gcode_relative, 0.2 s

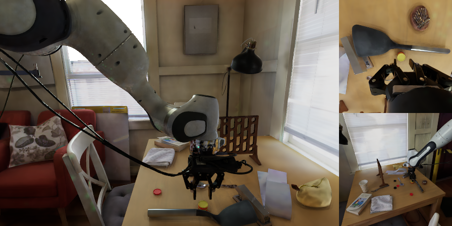R 630 -229 48, -2 0 -100, -70 71 1, 49. Camera 187 -515 458, 70 68 -22, 69 -72 -3

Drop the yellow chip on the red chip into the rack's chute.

G91 G1 X-0.8 Y-0.3 Z-6.2 A0.0 B0.0 C0.0 S48.6
